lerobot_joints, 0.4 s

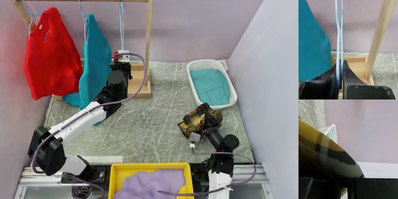R joints -16 1 1 -2 -43 -91, 238 -280 184, 89 45 -3, 3 1 100, 7. L joints -39 82 65 22 -39 6, 410 112 360, 100 0 7, 0 -100 -4, 3. Camera -173 29 974, 53 -4 -85, -2 -100 4
{"right_j1.pos": -16.1, "right_j2.pos": 0.9, "right_j3.pos": 0.6, "right_j4.pos": -2.3, "right_j5.pos": -43.0, "right_j6.pos": -90.8, "right_grip.pos": 9, "left_j1.pos": -39.2, "left_j2.pos": 81.7, "left_j3.pos": 64.9, "left_j4.pos": 21.7, "left_j5.pos": -38.8, "left_j6.pos": 5.8, "left_grip.pos": 4}

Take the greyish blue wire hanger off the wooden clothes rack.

{"right_j1.pos": -16.1, "right_j2.pos": 0.9, "right_j3.pos": 0.6, "right_j4.pos": -2.3, "right_j5.pos": -43.0, "right_j6.pos": -90.8, "right_grip.pos": 0, "left_j1.pos": -38.4, "left_j2.pos": 83.8, "left_j3.pos": 62.2, "left_j4.pos": 26.3, "left_j5.pos": -36.6, "left_j6.pos": 5.1, "left_grip.pos": 0}
